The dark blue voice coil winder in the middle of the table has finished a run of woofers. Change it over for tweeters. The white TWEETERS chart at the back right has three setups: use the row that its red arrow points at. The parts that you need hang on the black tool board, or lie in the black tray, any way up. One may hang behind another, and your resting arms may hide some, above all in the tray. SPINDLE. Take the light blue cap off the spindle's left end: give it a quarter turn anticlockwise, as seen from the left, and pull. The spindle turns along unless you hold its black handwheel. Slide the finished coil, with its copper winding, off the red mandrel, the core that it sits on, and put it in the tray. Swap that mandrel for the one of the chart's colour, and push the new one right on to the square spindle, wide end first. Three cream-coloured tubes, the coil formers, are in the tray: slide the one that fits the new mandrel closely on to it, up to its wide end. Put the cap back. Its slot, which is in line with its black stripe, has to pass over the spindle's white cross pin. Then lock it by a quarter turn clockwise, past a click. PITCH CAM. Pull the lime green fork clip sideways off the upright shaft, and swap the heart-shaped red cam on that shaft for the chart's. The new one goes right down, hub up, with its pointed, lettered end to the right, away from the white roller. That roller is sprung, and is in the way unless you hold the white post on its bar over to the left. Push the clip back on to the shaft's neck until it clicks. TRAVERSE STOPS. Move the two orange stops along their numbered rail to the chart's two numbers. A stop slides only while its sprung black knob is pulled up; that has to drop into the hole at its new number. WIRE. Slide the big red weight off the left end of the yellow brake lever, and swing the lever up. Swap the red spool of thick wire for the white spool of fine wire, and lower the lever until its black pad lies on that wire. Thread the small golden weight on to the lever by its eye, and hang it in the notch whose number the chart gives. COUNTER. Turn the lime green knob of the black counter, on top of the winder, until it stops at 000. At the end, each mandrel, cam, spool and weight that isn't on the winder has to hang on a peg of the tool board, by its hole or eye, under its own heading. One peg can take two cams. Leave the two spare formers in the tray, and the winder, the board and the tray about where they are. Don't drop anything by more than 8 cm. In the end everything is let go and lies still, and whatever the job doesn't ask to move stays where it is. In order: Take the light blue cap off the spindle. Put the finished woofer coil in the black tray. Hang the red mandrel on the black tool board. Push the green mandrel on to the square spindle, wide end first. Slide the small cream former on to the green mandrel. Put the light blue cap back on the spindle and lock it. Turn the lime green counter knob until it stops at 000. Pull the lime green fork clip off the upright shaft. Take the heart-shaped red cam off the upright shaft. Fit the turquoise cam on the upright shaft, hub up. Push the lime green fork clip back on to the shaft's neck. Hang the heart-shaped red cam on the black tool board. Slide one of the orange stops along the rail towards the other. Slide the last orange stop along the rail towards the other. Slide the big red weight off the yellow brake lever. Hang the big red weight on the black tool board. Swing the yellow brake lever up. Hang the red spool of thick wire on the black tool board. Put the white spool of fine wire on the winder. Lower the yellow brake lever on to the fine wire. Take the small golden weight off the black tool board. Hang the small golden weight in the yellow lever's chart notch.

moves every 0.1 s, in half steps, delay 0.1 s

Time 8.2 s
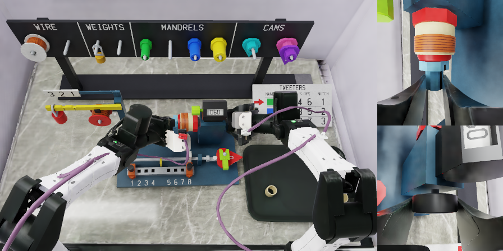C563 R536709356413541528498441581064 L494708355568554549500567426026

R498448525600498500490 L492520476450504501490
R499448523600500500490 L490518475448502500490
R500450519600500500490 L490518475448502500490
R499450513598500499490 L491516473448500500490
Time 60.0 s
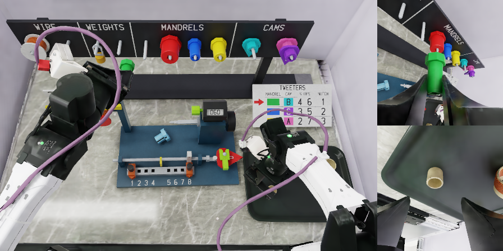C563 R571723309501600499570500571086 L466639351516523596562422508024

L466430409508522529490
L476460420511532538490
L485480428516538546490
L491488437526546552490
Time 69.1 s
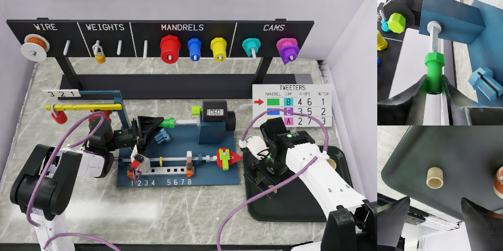C563 R571723309501600499570500571086 L488708353598506519499597474024

L497496501
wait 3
L503496499
L506496499
L509496497
L512496496
L516494494
L516494494
L520494491
L523494491503502499490
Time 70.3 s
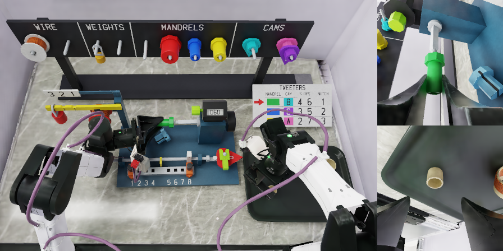C563 R571723309501600499570500571086 L488708353598506520499597474024

L525494490
L525494490
L530494493
L537494495501500498490
L543494499
L549494501
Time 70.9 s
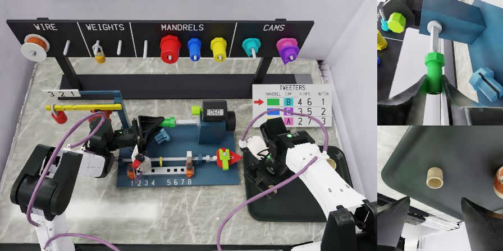C563 R571723309501600499570500571086 L488708354598506520499597474024

L557494501503498499490
L562496500
L500500500500500500490
L500500500
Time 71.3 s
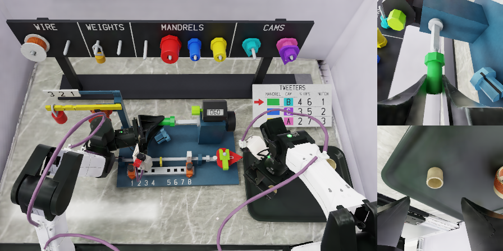C563 R571723309501600499570500571086 L489708354597506522500596473024

hold
L508500495
L504498493502500501490
L503498492503498502490
L500496488
L497496486506498502490
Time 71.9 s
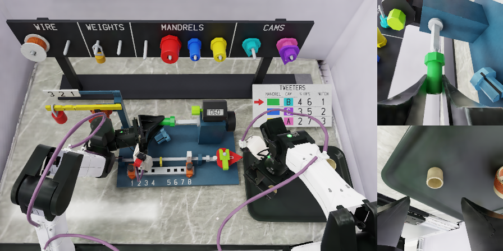C563 R571723309501600499570500571086 L489708354597507522500596473024

L494498484506502502490
L489504484504506500490
L490504486504506500490
L488506490504506500490
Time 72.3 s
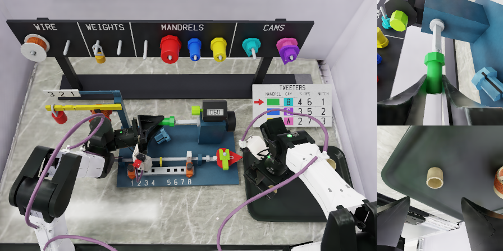C563 R571723309501600499570500571086 L488707354597506522500597474024

L493506488
L499506487
L503506488
L503506488
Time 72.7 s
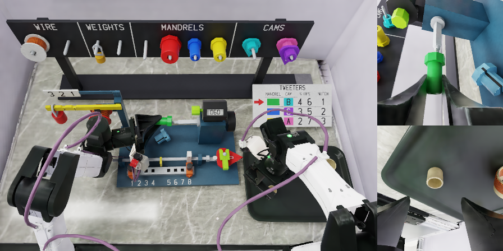C563 R571723309501600499570500571086 L486707354597506522499597475024

L502506489
L501508491
L502506494
L500504496
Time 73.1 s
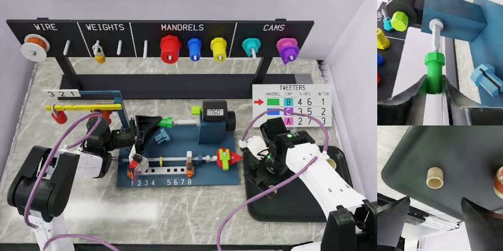C563 R571723309501600499570500571086 L487707353598506520499597476024

hold
hold
L501504498
L501504498
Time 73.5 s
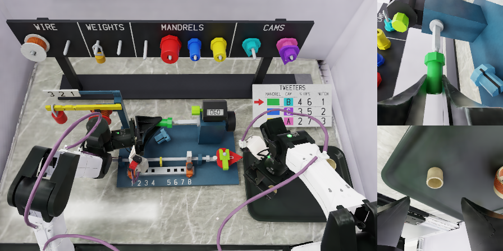C563 R571723309501600499570500571086 L487707353598506520499597477024

L501504498
L500504500
L500504500
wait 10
L506504502497498501490
L512502503497496501490
L513502501
L513502501
L512500500
L509500501
